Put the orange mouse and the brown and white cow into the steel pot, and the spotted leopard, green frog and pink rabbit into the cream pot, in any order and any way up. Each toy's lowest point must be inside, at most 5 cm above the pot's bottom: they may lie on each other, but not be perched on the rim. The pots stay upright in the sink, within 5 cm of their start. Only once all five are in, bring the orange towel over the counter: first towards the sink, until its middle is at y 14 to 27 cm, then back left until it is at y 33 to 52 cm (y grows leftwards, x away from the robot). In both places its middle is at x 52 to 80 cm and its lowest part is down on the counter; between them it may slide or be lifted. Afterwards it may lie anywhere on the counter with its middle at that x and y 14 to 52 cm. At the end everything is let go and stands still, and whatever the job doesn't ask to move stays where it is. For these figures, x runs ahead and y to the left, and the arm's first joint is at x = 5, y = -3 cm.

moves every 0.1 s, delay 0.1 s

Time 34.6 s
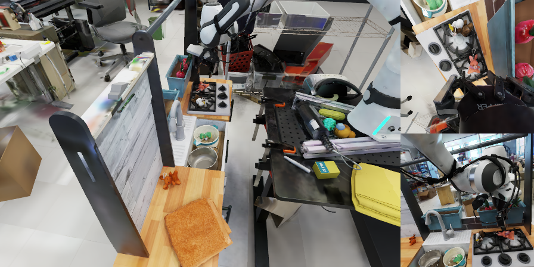C542 R506649524491599508411489545070e587524450

hold
R498511499
R497522500
R495538501
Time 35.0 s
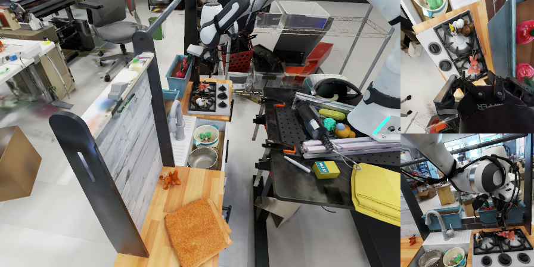C542 R506649523492599507411489544070e587525450

R493549503
R492547505
R492541506
R491529507
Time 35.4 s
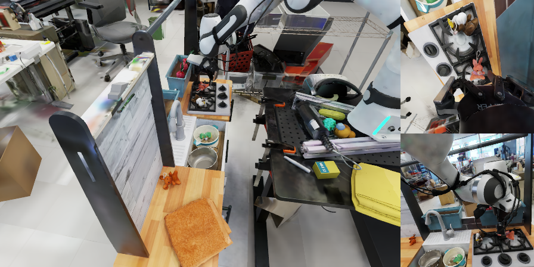C542 R507661523493600506411491544070e585534451

R491519507
R491510506
R492505505
R494503503500500501460
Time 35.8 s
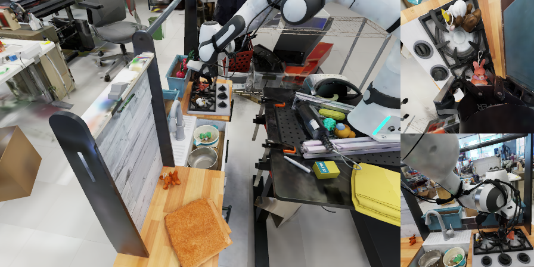C542 R505668524492599507410490543070e585541452

R496502502500501501460
R497501501500501501460
R498501501500501501460
R498501500500501500460
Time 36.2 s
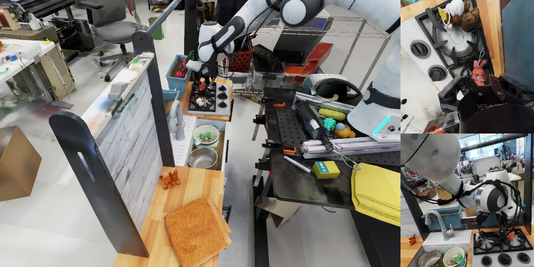C542 R505668524492599507410490543040e586543452

R498501500500500500465
R497502499500500501469
R498502499500500501469
R499502500500500500469
